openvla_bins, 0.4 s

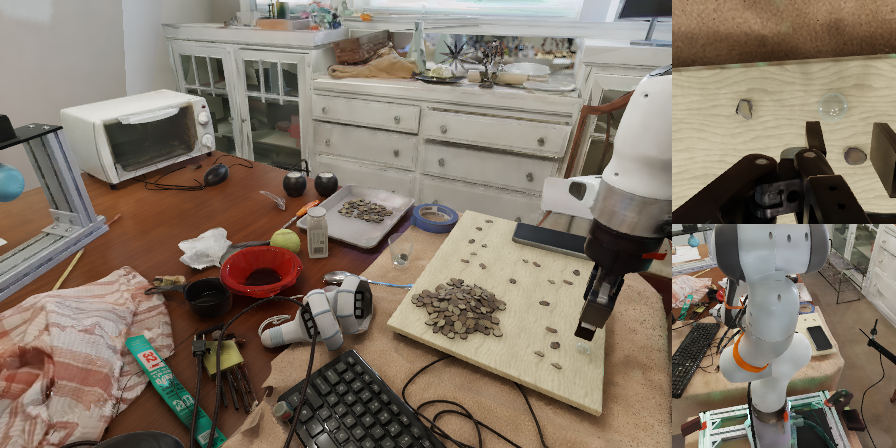R 358 143 564, 1 87 49, -59 40 -70, 31. Camera 501, 0 -86 -51

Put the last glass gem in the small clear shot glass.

131 138 130 128 128 128 89
